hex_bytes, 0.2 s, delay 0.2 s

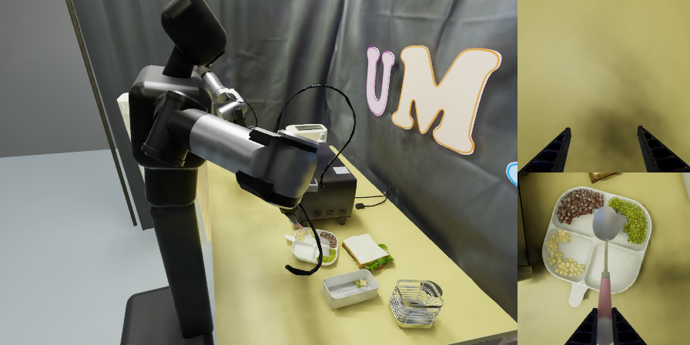R 117 582 692, 41 91 6, 1 6 -100, 14. L -64 611 1201, 21 94 26, 78 0 -63, 60. Camera 728, 0 50 87, 100 1 0

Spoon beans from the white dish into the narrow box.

74391D83C82C8C579AFFF8008008008008008006B9
